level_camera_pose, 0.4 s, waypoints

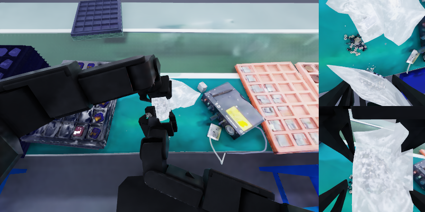R 6 478 248, 11 32 94, 97 -25 -3, 79. L 4 452 292, 24 97 0, 97 -24 -3, 64. Base. Camera 603, 0 87 50, 100 -1 0
R501619312511532594597475497079 L501613323524597500597476497064 B500500500

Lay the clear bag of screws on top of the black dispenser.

R502619313513532594597476495052 L501613323524597500597476497054
